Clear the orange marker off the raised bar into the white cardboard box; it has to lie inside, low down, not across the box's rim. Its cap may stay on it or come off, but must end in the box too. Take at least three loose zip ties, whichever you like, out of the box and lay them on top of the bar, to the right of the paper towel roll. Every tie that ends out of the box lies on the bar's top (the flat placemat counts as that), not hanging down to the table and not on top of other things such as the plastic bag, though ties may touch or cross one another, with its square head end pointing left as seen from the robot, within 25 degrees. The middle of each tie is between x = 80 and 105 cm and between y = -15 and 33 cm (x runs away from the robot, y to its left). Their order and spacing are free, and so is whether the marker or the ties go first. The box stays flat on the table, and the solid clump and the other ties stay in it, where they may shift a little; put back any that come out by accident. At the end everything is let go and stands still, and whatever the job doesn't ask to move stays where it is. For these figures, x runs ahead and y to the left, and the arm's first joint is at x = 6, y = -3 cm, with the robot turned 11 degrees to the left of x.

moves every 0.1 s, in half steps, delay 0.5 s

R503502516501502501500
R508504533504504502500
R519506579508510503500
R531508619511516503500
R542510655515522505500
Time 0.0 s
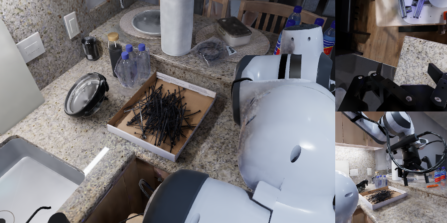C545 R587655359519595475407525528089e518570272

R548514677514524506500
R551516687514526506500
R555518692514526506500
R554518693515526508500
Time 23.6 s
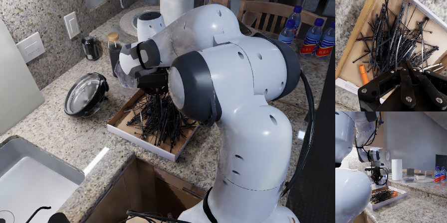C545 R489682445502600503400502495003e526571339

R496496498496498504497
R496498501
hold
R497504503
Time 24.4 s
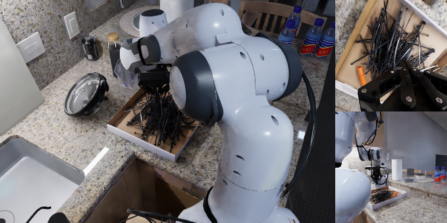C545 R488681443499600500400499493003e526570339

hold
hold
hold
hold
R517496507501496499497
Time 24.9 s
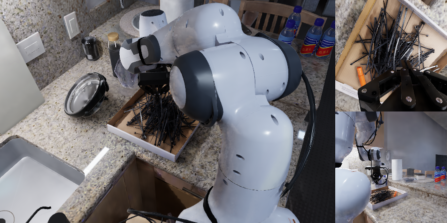C545 R488682444498600499400498493003e526571340

R533494510503492500497
R576490526504482502497
R615486539507474502497
R647480551510468502497
R664478558513466502497
R665476559514464504497
R662476559514462504497
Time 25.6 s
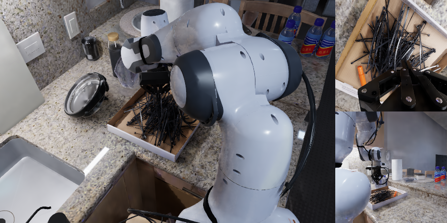C545 R493681446498600499401498488003e528571340

R658478560514460504497
R656482564514460504497
R655488569515458502497
R656492573517458501497
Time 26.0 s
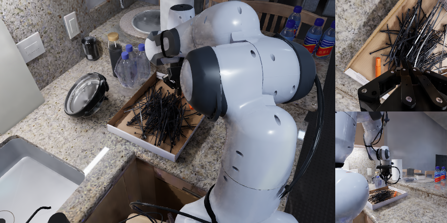C545 R516679453497600502403498474003e532571341

R657496577517456498497
R658496579517456498497
R660496580517456498497
R659498583517456498497
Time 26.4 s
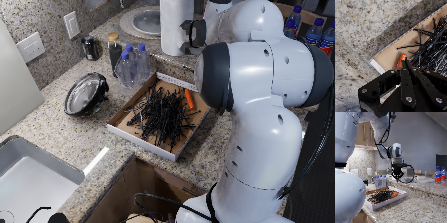C545 R545675462494600507412498453003e540572343

R661498582517454498497
R661498582516454497497
R660502580514454498497
R658504582514454498497
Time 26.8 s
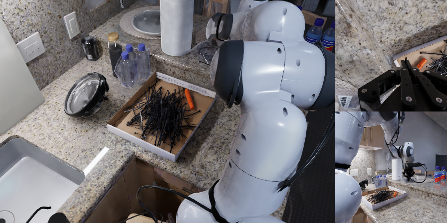C545 R570674471493599513424503435003e548577348

R643522579513462499497
R630542577510472502497
R601556568507482502497
R576564561505490503497
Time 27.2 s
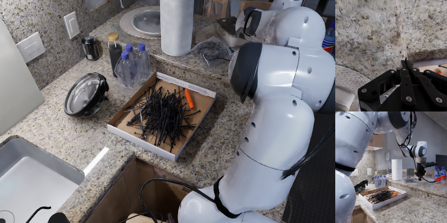C545 R593673479492598518438509422003e558585355

R548552551504494502497
R530536540
R514524531
R506518522
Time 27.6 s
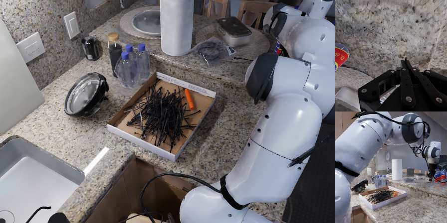C545 R615677486489597521451513414003e568598362

R499514517
R495510512
R495506510500498497517
R494502508500498497517
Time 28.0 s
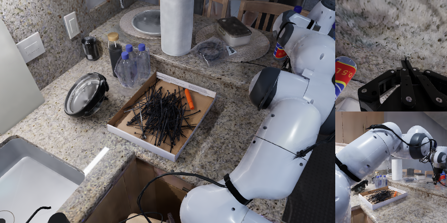C545 R621685491487597522452513413003e573611368

R494500508499498496515
R494500508499498496505
R494502508
R497504505
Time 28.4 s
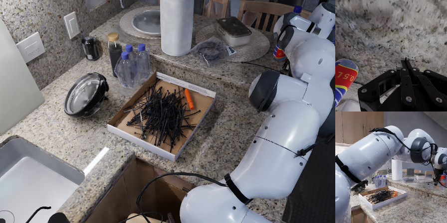C545 R622686492486596523452514413009e574614369

R500504503
R504504499
R506502498
R506500498
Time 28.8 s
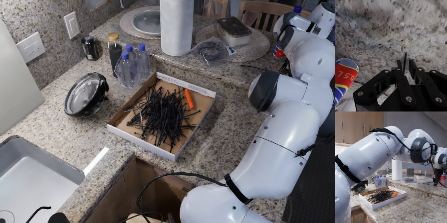C545 R621686493486596523452514413020e574614369

R503498497
hold
hold
hold
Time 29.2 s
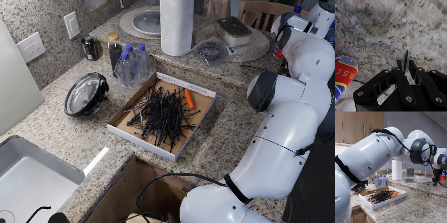C545 R621686493487597522453514413020e573615369

R493484498
R489468497
R457438488499506501500
R425412479497510503500
